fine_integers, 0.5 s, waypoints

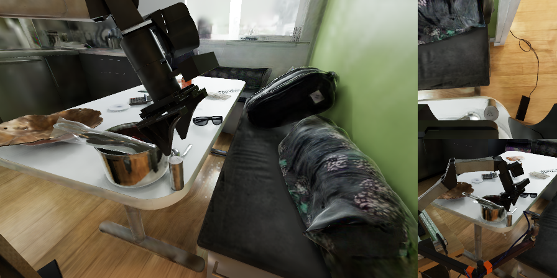R 473 -252 126, 19 -44 -88, -94 -35 -3, 65. Camera 279 -505 315, 67 55 -50, 65 -76 4
47320,-25158,12553,23128,-16148,6124,6538

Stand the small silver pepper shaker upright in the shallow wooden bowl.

47119,-25533,8079,23551,-16015,5044,6611
